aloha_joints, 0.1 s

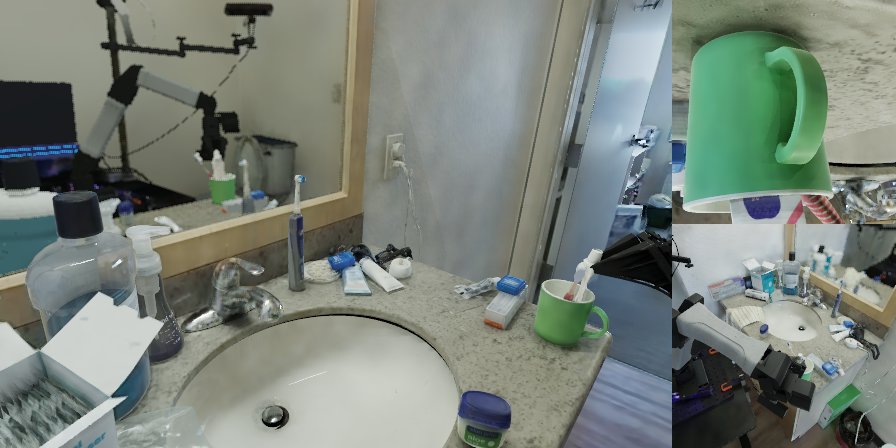R joints -54 122 101 -64 -49 103, 379 -257 142, 65 40 -65, -46 88 9, 22. Camera 244 434 396, 68 -65 -34, -68 -73 4
[-0.945, 2.129, 1.756, -1.122, -0.861, 1.797, 0.30]

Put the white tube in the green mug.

[-0.942, 2.136, 1.701, -1.039, -0.842, 1.801, 0.24]
